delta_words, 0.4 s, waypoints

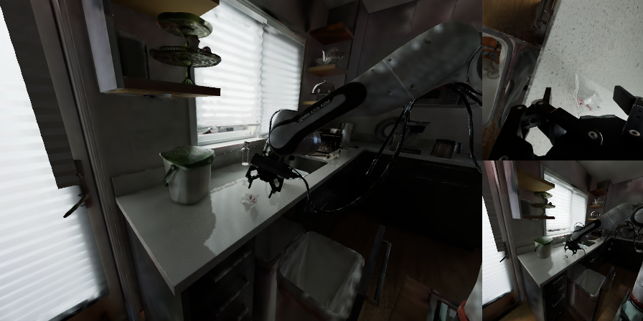R 83 338 651, -26 96 9, -90 -27 34, 84. Camera 441, 1 29 96, 100 -2 0

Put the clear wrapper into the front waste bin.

R left 6 up 2 away 10 cw 1
